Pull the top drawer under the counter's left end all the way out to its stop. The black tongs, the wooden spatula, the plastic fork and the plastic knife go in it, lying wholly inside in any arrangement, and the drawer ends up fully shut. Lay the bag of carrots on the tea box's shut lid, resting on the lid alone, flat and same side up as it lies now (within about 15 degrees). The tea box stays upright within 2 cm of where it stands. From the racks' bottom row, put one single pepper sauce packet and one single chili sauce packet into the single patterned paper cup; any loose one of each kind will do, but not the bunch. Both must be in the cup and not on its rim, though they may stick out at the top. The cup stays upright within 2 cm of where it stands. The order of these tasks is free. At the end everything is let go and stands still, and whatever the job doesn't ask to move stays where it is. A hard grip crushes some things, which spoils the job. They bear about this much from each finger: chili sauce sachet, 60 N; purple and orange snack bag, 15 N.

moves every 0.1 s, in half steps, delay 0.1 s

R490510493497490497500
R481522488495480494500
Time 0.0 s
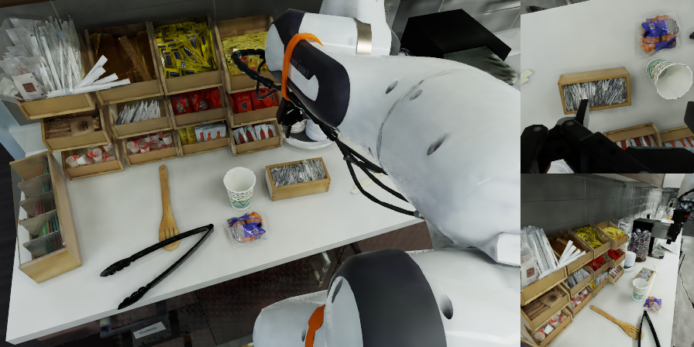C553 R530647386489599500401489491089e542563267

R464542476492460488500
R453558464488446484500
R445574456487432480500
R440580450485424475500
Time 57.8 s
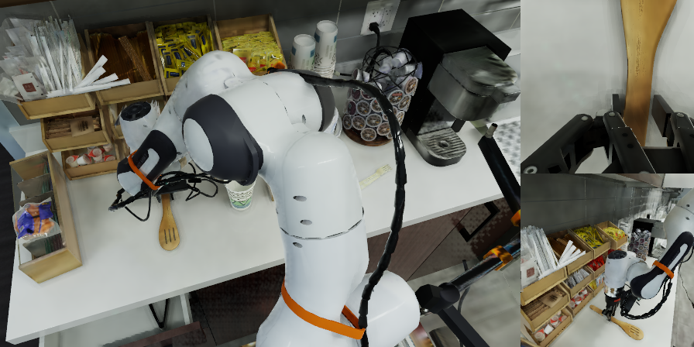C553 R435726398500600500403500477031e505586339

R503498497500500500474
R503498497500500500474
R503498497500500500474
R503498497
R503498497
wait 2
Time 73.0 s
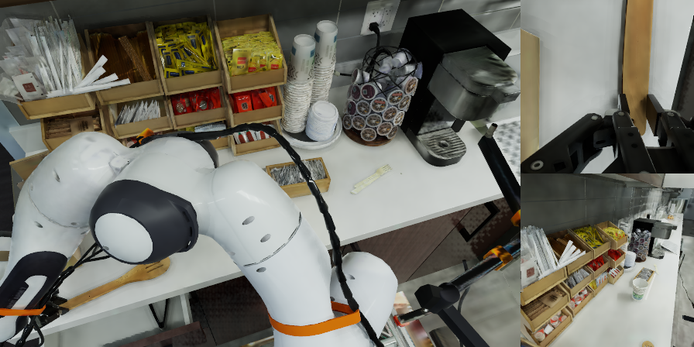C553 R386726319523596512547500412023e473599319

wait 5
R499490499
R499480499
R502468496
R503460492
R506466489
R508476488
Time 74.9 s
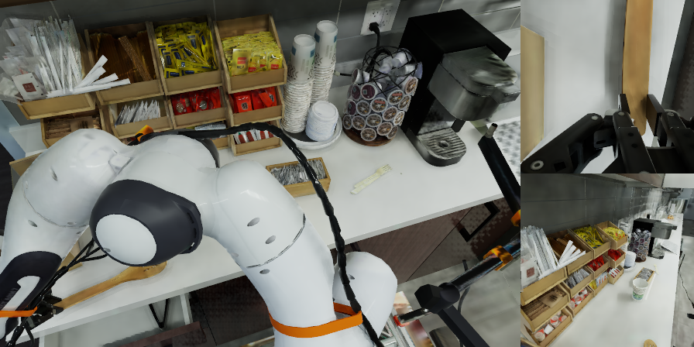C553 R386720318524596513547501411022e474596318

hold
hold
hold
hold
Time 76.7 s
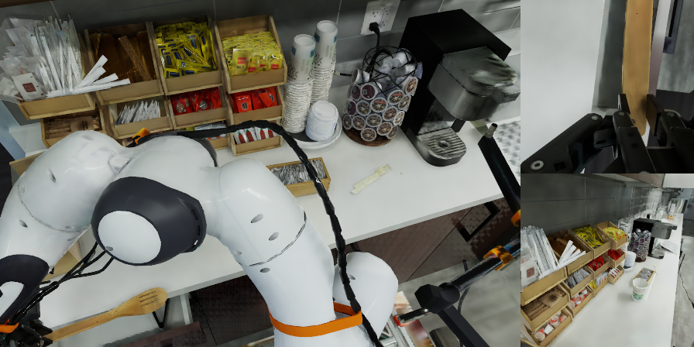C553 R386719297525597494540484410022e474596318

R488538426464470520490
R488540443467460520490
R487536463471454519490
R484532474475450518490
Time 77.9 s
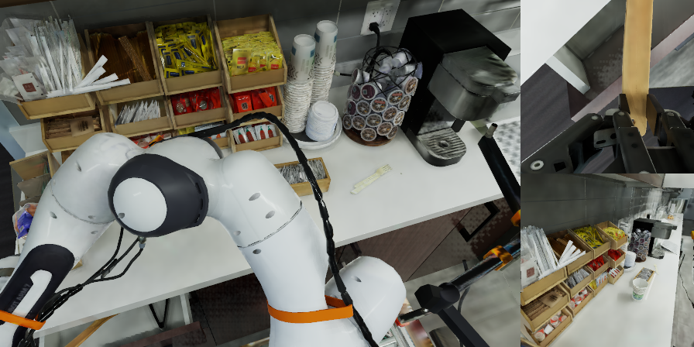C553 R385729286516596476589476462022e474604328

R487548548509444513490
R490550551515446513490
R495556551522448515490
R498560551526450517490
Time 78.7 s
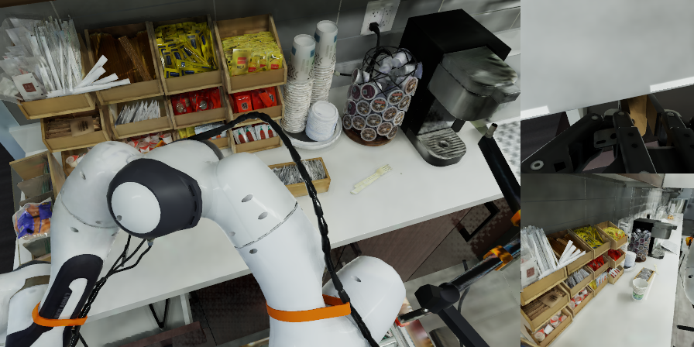C553 R387745299508600498599493513022e473608329

R521556535534470525490
R520550536533472524490
R517546536530476524490
R516544535528478521490
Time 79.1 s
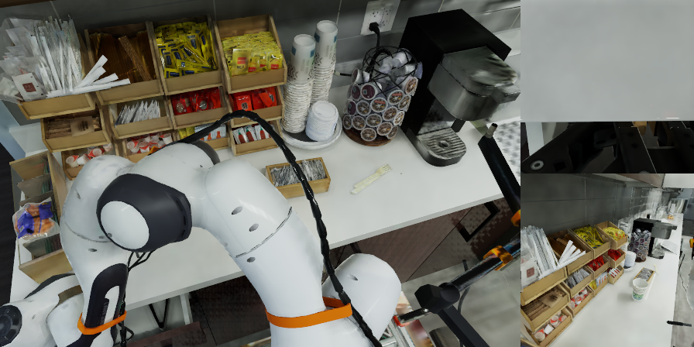C553 R391755303495599513596501529022e471609326

R506526524521486516490
R499510514514494512490
R490496507510498507514
R487492504508500506514
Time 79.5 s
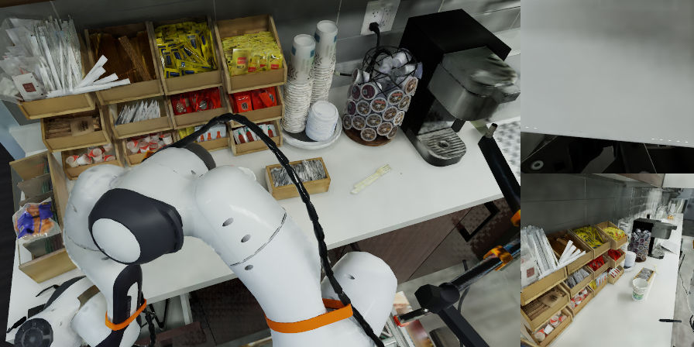C553 R394761306489598519593504536022e469609323

R488492505508500506514
R490494504507500504507
R493498504506500503500
R496500501
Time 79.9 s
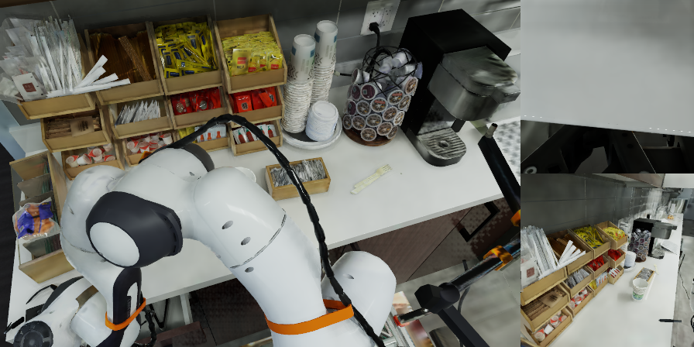C553 R393760307487597521593505537036e468608322

hold
hold
hold
hold
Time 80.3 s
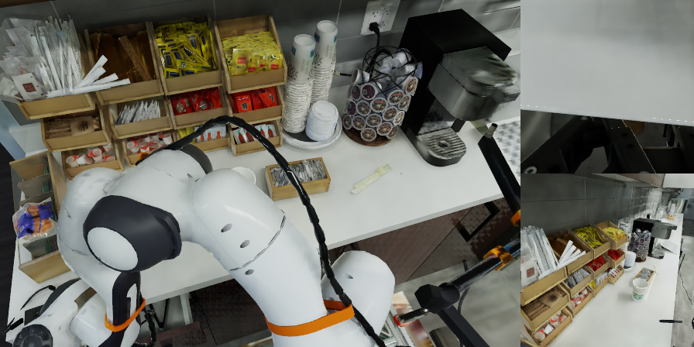C553 R393759307486596523593505537036e468608321

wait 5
R500484489492502494500
R504466477485502487500
R508430468471502481500
R514398465464500476500
R521358475467498479500
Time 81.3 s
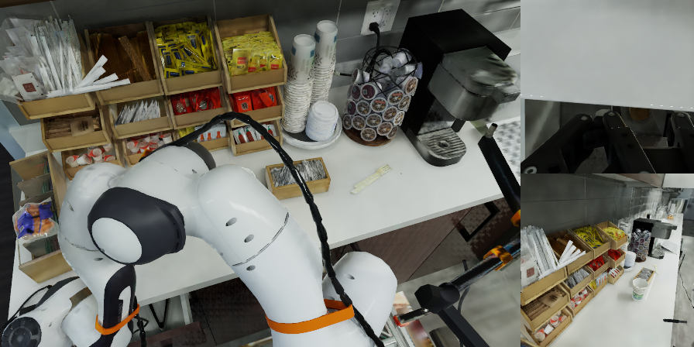C553 R392755303491598515594504535036e471606323

R529332484472496482500
R558330509486508488510
R584336528496520493510
R627372560506538495507
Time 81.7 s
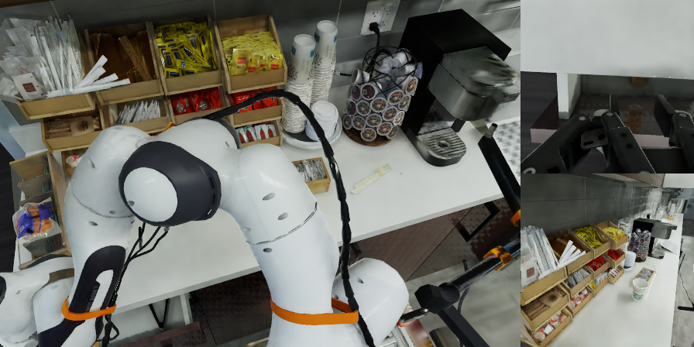C553 R391733302496600502595504531043e482596329

R658400585513554496500
R677422603518566499500
R682428607521572502500
R682428607523576504500
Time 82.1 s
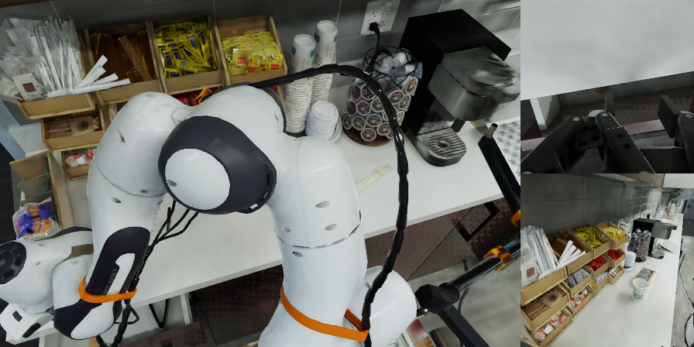C553 R408719314497600507600502506046e498579323

R679426607524578505500
R675428605522580506500
R675432605521582505500
R669440602518580505500
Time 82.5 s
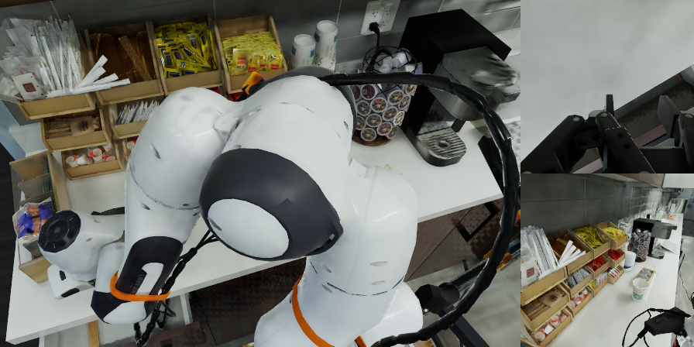C553 R430711329500599512594504466046e512566305

R659446598514578506500
R647454590507578507500
R635464577498576510500
R625474564493576510500
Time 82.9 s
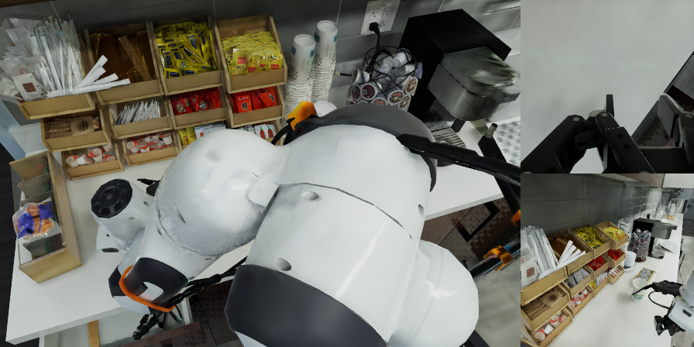C553 R453704344504599516571509430046e520562284

R620480552487576509500
R617482547484576509500
R617484547483578511500
R617484547483580511500
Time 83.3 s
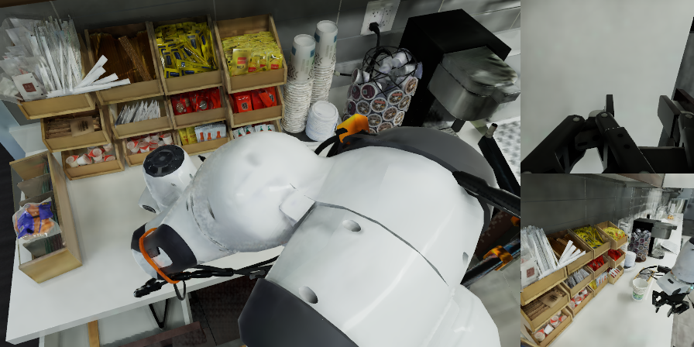C553 R470701354503599510538508408046e525561279

R617486547483580511500
R613488542483580511500
R609490538483580511500
R604494532484582509500
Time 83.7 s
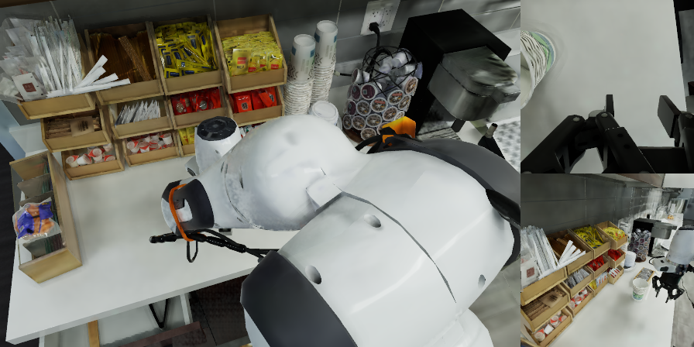C553 R488699363500600503497503400046e527561279

R599494528484582507500
R594498525486582505500
R588500522486582502500
R586500519486584502500
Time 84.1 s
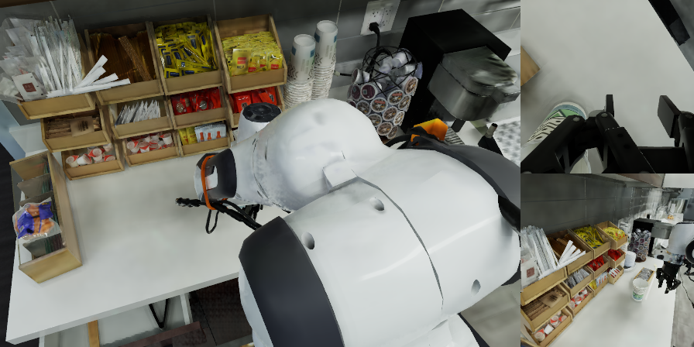C553 R504699369497600499457498410046e527561280

R583504519486584502500
R584506520486582502500
R584508523486582502500
R584510523486582502500
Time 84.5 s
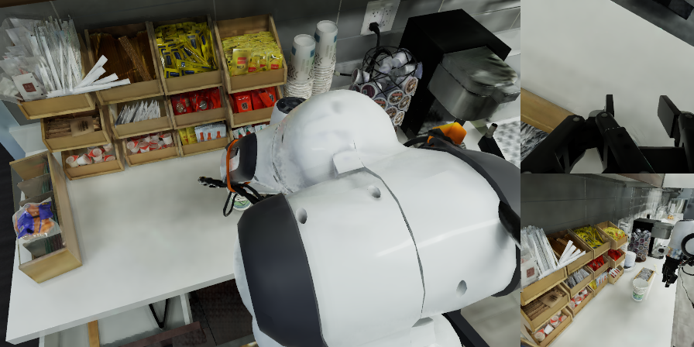C553 R516699372496600497426495432046e527561281

R585512524484582504500
R587514526483582502500
R590514526483580502500
R590514526484580501500
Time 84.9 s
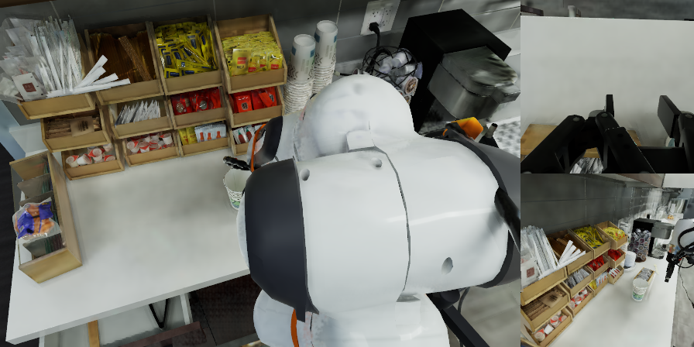C553 R531700376494600496404493475046e528560287

R590514526484580501500
R592516532483580502500
R595518537483580502500
R610522562483580502500
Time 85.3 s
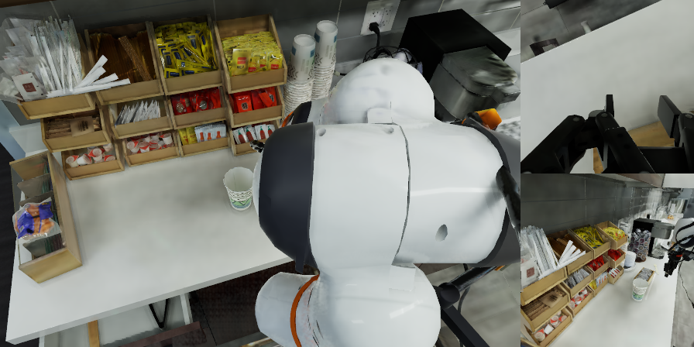C553 R544701379493600495401493512046e530561293

R622526584481578504500
R631532608483570505500
R634538624481564506500
R635542634481560506500
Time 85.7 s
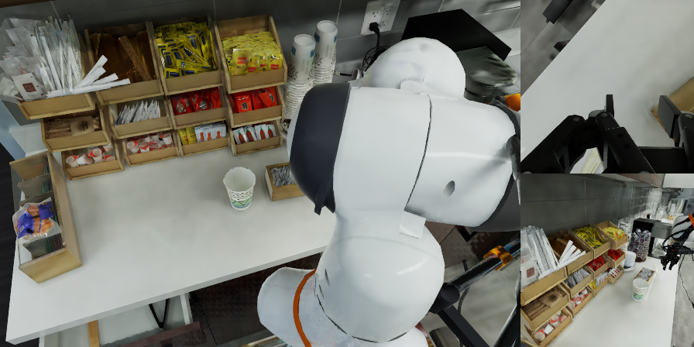C553 R564702391491599495416495554046e539563306

R634546638481558506500
R630550636483554505500
R627554633484548507500
R615564614487534507500
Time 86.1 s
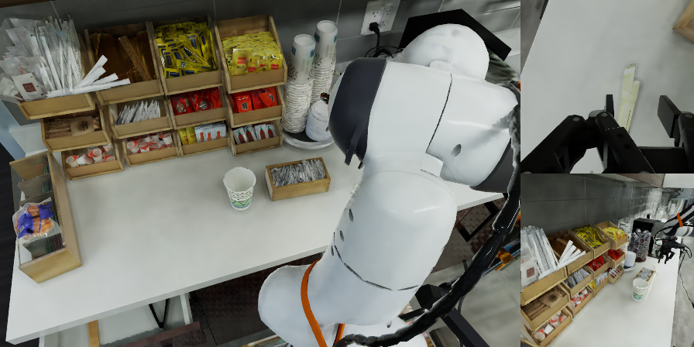C553 R584705410489599494436497577046e551571323

R604572597487522507500e567608616
R589576578490510507500e557604600
R575576569490504507500
R541558550493500507500
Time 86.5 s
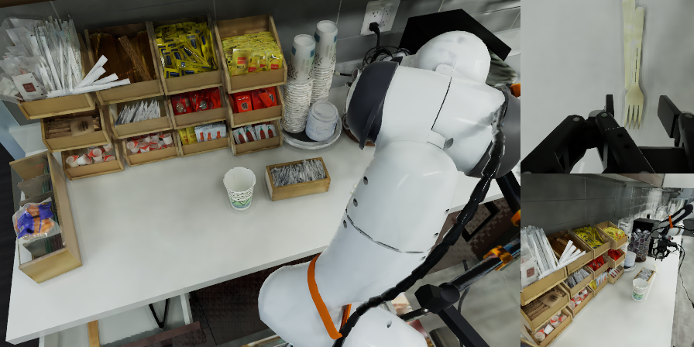C553 R600711421489599493446500584046e560582336

R514540533494498508500
R495524518494498508500
R488514508495496510500
R487510504497498508500
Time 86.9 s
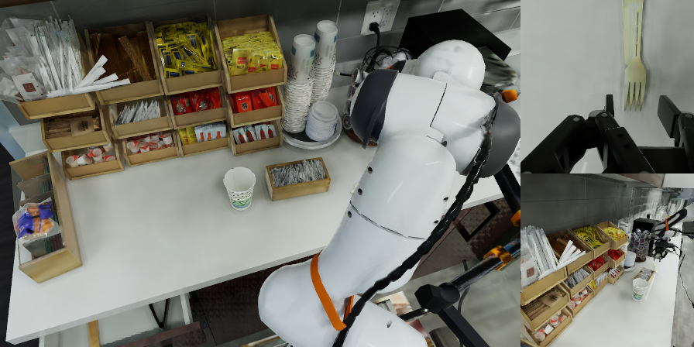C553 R606717427489599492447501585046e564589342

R487510501497498508500
R489512500497498508500
R490512501497498506500
R496508501
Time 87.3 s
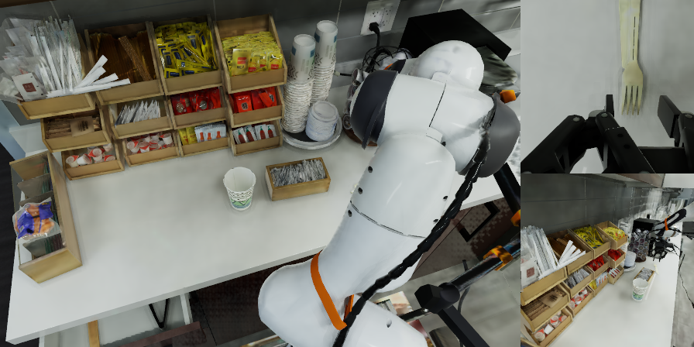C553 R605717428486599490447501585046e564591343

R499504501
hold
hold
R501496499
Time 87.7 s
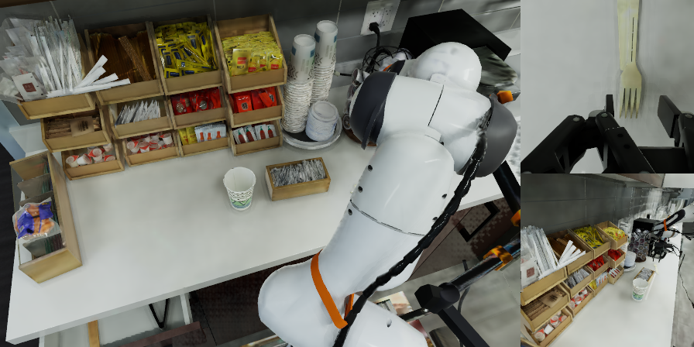C553 R605718428485598490446501584046e564592344

hold
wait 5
R495514494500500500488
R493528490500502500488
R493540490500502500491
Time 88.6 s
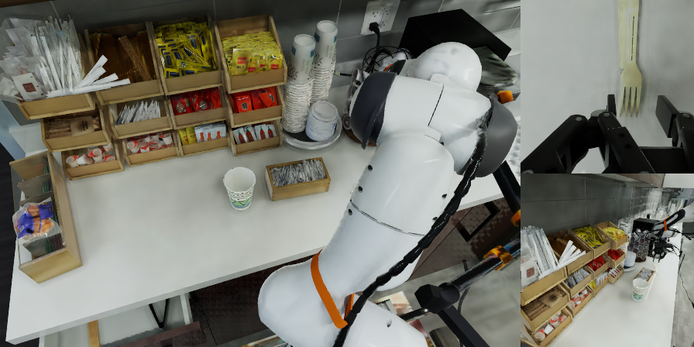C553 R605718428485598490446501584039e564592344

R493548493
R497546497
R499542501
R500530503
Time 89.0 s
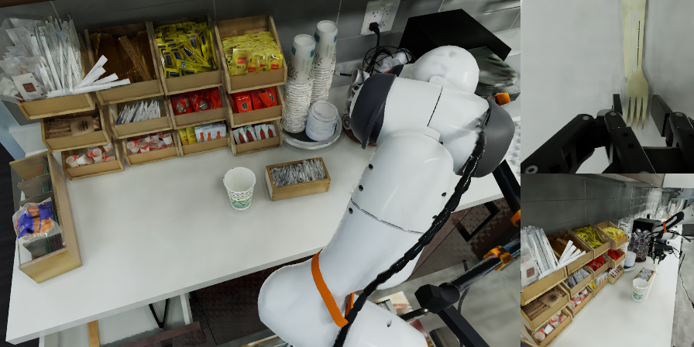C553 R604723426484598488446502584034e565593345

R501520504
R501512504
R501508507506500497500
R501508507
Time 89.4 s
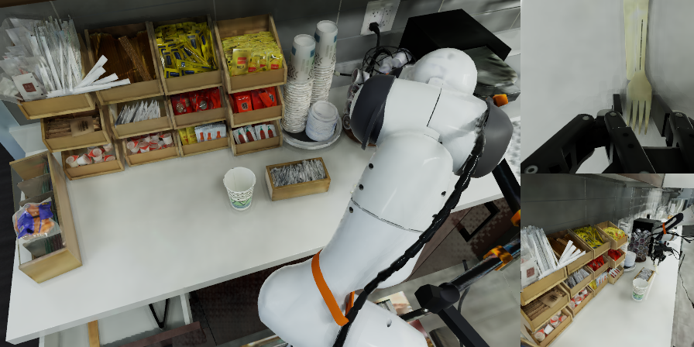C553 R604725426484598488446502584034e565594346

R501508504
R499508501
R497508500
R497504500
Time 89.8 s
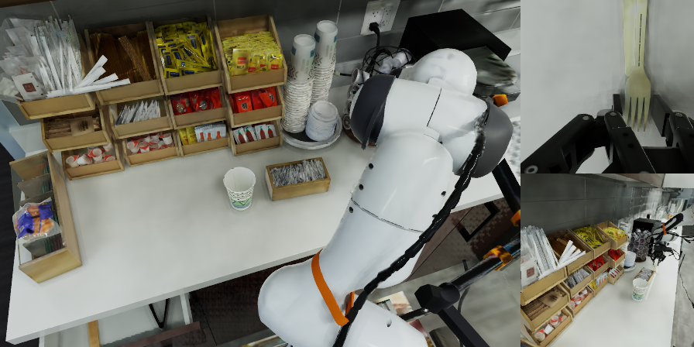C553 R604726427485598490447501585034e565594346

hold
hold
hold
R497500500500500500466
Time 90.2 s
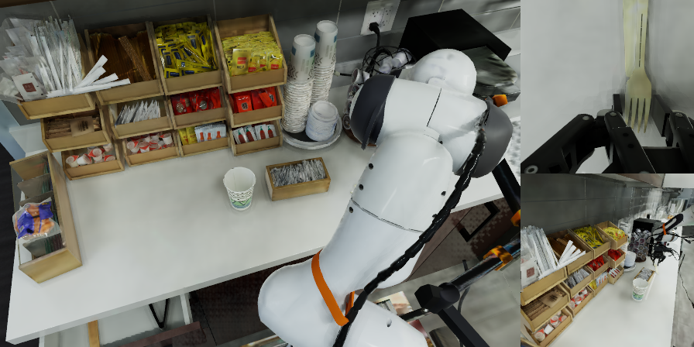C553 R604726427486598490446500584034e565594346

R499500499500500500466
R499500496499500501469
R500502494499500501478
R499502496499500501478
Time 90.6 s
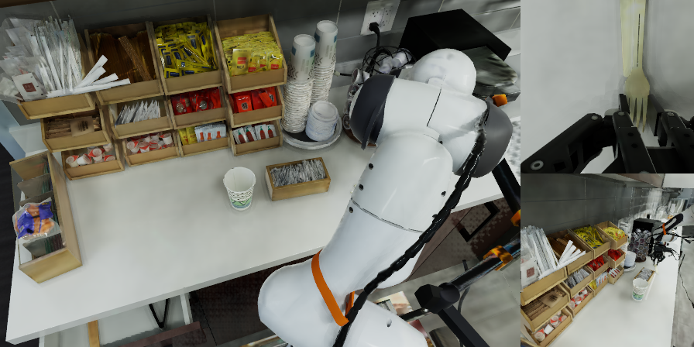C553 R604726427485598491446500584023e565594346

R499502496499500501478
R499502496
R499502496
R499502496
R499502496
R499500496
R499500496
R499500496
R499500496
R499500496
R500500497
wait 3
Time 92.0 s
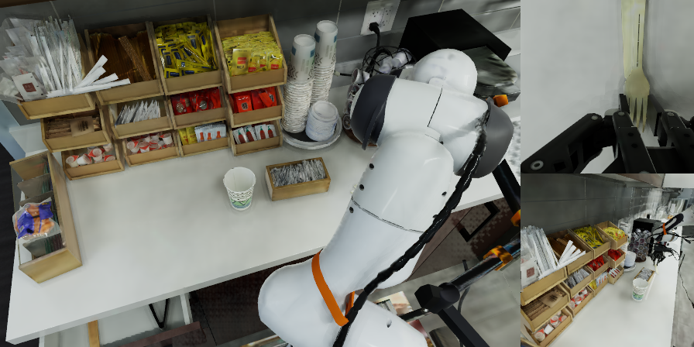C553 R604726427485598490446500584023e565594346

hold
R499472499
R496442496
R457416472501486499490
R424392451503474497490
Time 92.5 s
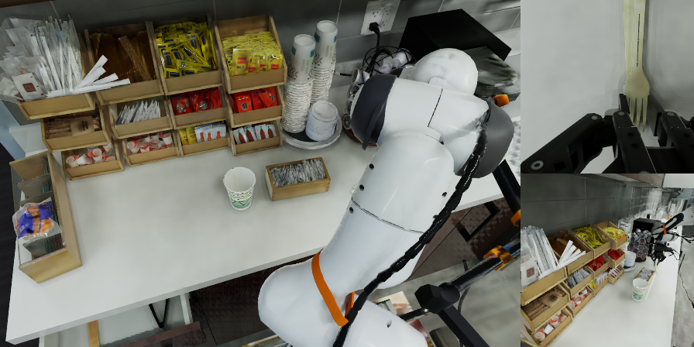C553 R603725426484598489446501584023e564593345

R388390418506456495490
R368394391506444492490
R360408371508434488490
R363420362512428483490
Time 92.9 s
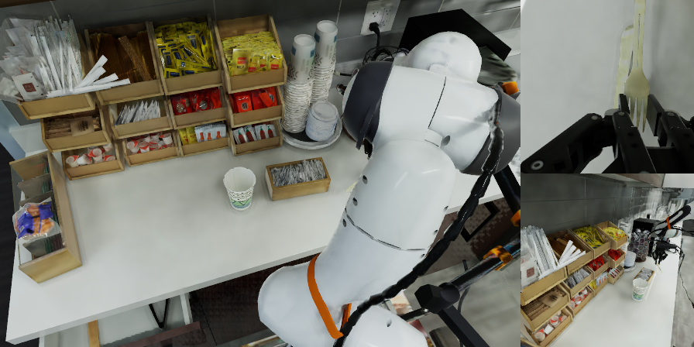C553 R587713416484598486430499571023e557581335

R366428359515424484490
R369430360518422484490
R372432371519418485490
R374434382520416487490
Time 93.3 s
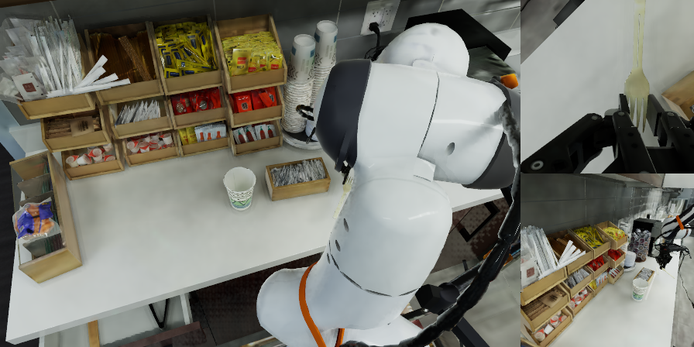C553 R565706397491598483408499540023e544567318

R379442408520414489490
R382450429522414491490
R386460453523414495490
R385466470523416501490
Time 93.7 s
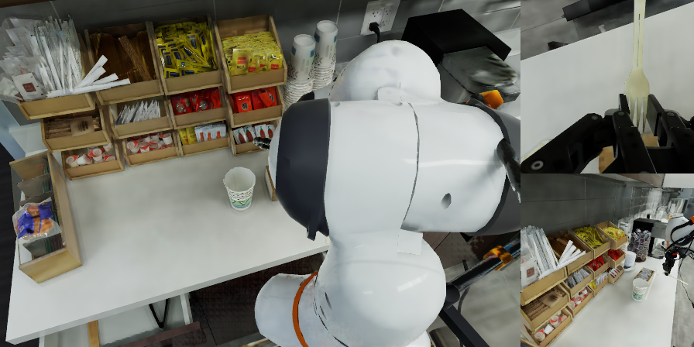C553 R547701382499599485400499503023e534561300

R383470480523416504490
R382472487521416505490
R379472490521416505490
R376472490520416506490
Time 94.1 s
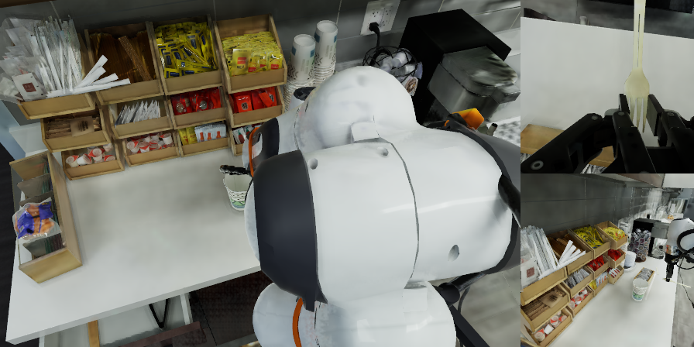C553 R528700374503599490410498456023e529560288

R373470490519416509490e515502437
R373470490519416509490e520502446
R374472488519416512490
R376472484516416515490
